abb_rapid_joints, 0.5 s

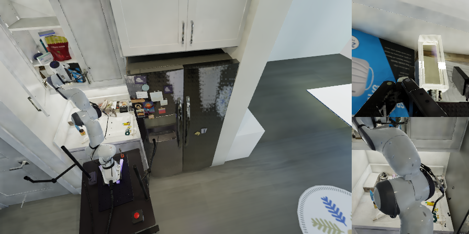R joints -20 15 46 -65 -20 115 11, 712 183 601, 64 12 -76, -18 98 0, 54. Camera -940 -346 1503, 65 -24 -72, -34 -94 0
MoveAbsJ [-20.3,14.6,46.0,-64.9,-19.7,115.1,11.1], vmax, fine, tool0;
g_MoveTo 53.6;

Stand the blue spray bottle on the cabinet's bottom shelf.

MoveAbsJ [-29.9,-14.1,38.5,-92.6,10.2,121.7,-4.7], vmax, fine, tool0;
g_MoveTo 53.5;
